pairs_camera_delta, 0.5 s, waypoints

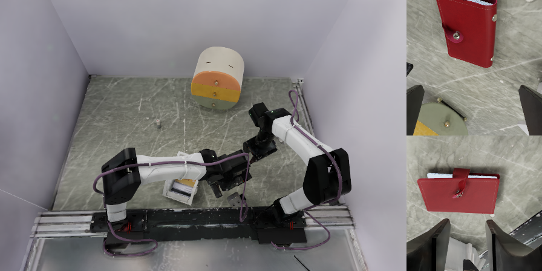R 185 90 933, -4 53 85, 50 75 -44, 37. L 93 133 892, 36 29 89, -83 54 16, 91. Camera 938, 4 -51 -86

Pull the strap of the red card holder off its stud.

R: position x=-19 y=+11 z=-1 rotation rx=+0.5 ry=+1.2 rz=+3.3 grip=-1 | L: position x=+5 y=+7 z=-2 rotation rx=+3.4 ry=+5.8 rz=-4.7 grip=+1
